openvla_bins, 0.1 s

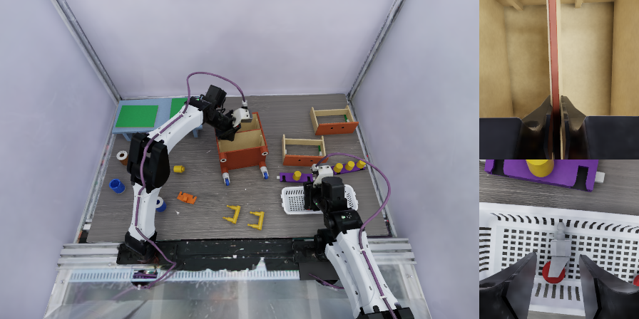R 264 134 921, -8 -27 96, 99 -12 5, 41. L -28 -90 1001, 63 29 72, 15 87 -47, 8. Camera 929, -1 -51 -86

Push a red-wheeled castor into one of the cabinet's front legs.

128 130 133 127 128 128 117 128 128 128 128 128 128 0
